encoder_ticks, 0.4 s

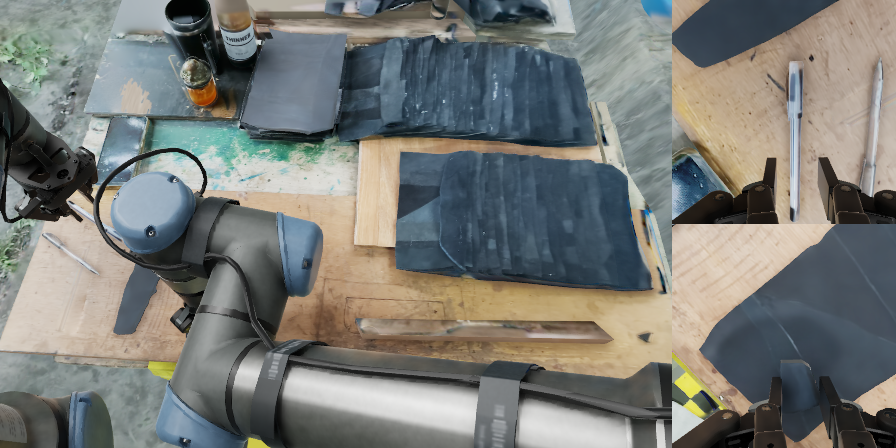R joints -10 -129 -79 -62 90 28, 255 201 50, 0 0 -100, 78 -62 0, 27. L joints -72 -92 -133 -46 90 137, 414 471 56, 0 0 -100, -87 50 0, 30. Camera 53 14 736, 45 4 -89, 5 -100 -2
1933,578,1147,1347,3073,2364,27,1226,1006,536,1529,3071,3608,30

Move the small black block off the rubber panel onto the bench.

1931,608,1093,1371,3073,2363,0,1226,1006,536,1529,3072,3607,30
